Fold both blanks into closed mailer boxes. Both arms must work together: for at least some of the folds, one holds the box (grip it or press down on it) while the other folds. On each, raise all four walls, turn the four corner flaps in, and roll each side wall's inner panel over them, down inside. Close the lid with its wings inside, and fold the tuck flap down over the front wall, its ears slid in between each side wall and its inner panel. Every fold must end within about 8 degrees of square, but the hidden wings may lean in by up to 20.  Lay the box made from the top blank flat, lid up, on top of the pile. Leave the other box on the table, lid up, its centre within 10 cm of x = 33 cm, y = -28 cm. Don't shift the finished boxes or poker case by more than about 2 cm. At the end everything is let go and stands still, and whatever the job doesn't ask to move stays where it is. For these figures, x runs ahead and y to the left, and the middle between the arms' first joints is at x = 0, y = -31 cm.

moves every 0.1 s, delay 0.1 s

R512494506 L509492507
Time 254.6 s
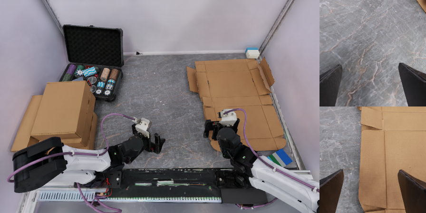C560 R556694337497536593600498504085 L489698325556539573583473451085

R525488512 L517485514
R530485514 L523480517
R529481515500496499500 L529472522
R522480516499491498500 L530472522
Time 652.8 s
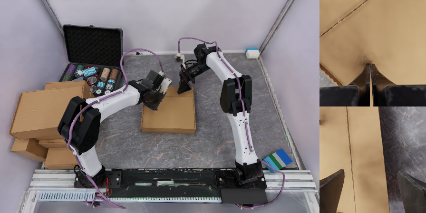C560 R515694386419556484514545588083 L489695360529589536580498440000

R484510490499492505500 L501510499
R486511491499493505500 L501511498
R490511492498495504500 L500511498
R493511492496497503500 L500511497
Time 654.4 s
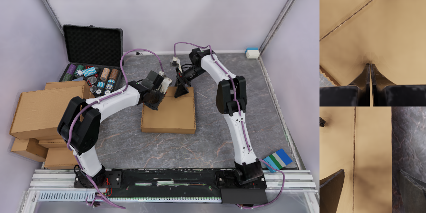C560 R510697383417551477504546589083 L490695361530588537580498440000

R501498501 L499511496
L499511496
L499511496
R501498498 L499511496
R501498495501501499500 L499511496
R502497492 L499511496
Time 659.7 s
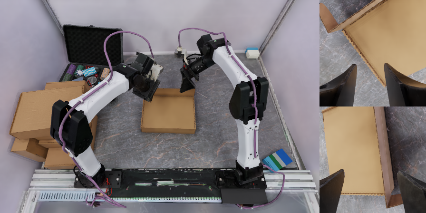C560 R519674376424564489521540589083 L478677364523591534584499446040

R529510504484516482500 L489492516492488502500
R527512504485517482460 L491494520492485501500
R525513504486518481460 L493496522493482501500
R523512507487519481466 L494499524494480501500
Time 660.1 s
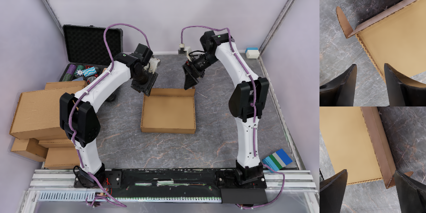C560 R524674378432573492537544582060 L477676370518594530588498452040

R521512509489520481494 L493502526494479502500
R519512511491522481500 L492505526495478502500
R518513510492523480500 L491506527496478503500
R516512512494525481500 L490510525496477503500
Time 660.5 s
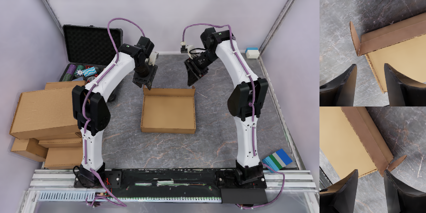C560 R529674380443582499557541571041 L477678379514595527594496466040

R514511515496525481500 L489510524496477504500
R510513514496526482500 L488512523497477504500
R507511514498526482500 L487514522497477504500
R506514513498527483500 L487520513496482504500
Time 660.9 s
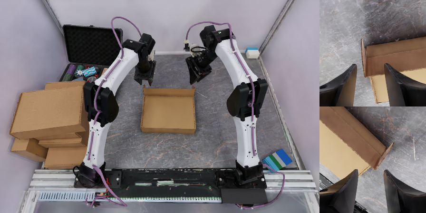C560 R533675383457590507578533554041 L476683388507596526599498483040

R507516514499527483500 L489524507495487503500
R507517515500527483500 L491526501495492503500
R507517514500528484500 L494526500496494502500
R506519513500528484500 L495520500497495502500
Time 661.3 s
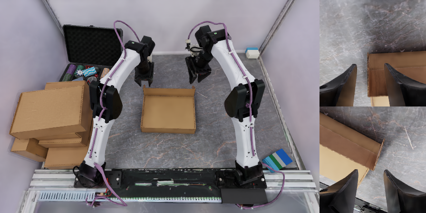C560 R534676384473596513592521533041 L475690390502598521600500492040

R506519513501528484500 L496513501499495501500
R507519513502528484500 L497507503501495500500
R508518513503527484500 L497503503501495500500
R507523512502520487500 L496500503502495500500
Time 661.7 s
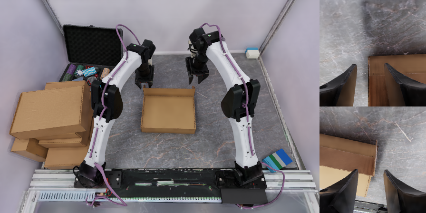C560 R535680385491598517599508507041 L474695389501598518600501493040

R506526511500514490500 L497497504502496500500
R506528510499508493500 L497497504502496500500
R505528508498505495500 L497496503502497500500
R504526507498503496500 L498496502
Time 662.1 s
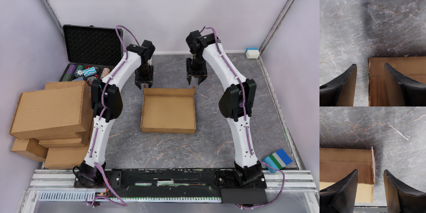C560 R535683386498598518600503498041 L474695390501598518600500496040

R505525506498502496500 L498496501
R505526505498501496500 L499496500
R505527504497501496500 L500495500
R505527504497501496500 L500494500
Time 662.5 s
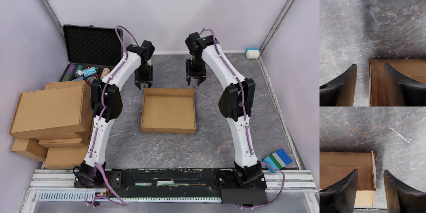C560 R535686387498598517600503497041 L473696390500598519600501497040

R505524505498501496500 L500494500
R505522505498501496500 L500494500
R506520504498501496500 L500495499
R506518504498501496500 L500495499
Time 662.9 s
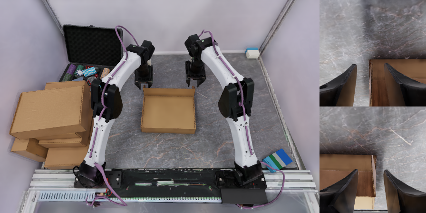C560 R535688387498599517600502497041 L473696390500598519600501497040

R506517503498501497500 L500496500
R506517503498501496500 L501497501
R506517503498501496500
R505514502498501497500
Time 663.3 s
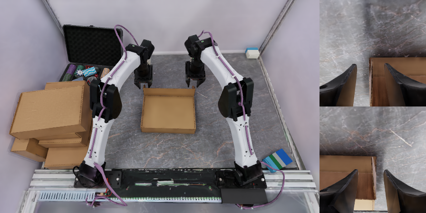C560 R535690387499599516600502497041 L473695390500598520600501497040

R505509502
R503502502
R502498501
R501498501
